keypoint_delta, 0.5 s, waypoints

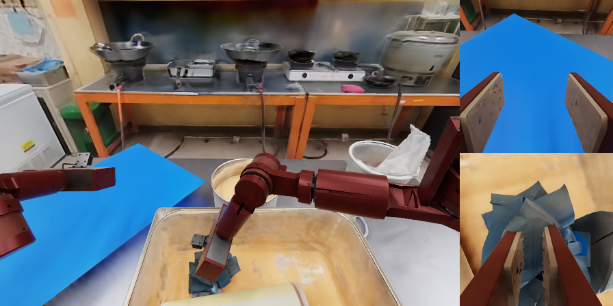R -64 532 298, -35 93 9, 23 0 97, 9. L -333 364 435, 0 57 82, 100 0 1, 40. Base. Camera 615, 0 57 82, 100 1 0

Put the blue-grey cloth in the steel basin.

R501501500490500452513500547 L500500500505500500496500500 B500500500
